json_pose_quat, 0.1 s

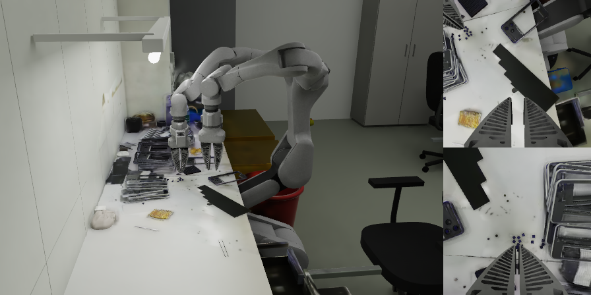R 542 5 51, 1 0 -100, 100 8 1, 5. L 410 261 169, -1 -5 -100, -97 24 0, 24. Camera 526 1787 808, -9 -93 -34, -100 10 0
{"right": {"position": [0.542, 0.005, 0.051], "rotation": [0.003, 0.679, 0.734, 0.002], "gripper": 0.005}, "left": {"position": [0.410, 0.261, 0.169], "rotation": [0.022, 0.615, -0.788, 0.017], "gripper": 0.024}}

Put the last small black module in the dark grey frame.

{"right": {"position": [0.485, 0.015, 0.058], "rotation": [0.003, 0.643, 0.766, 0.002], "gripper": 0.002}, "left": {"rotation": [0.022, 0.616, -0.787, 0.017], "gripper": 0.025}}
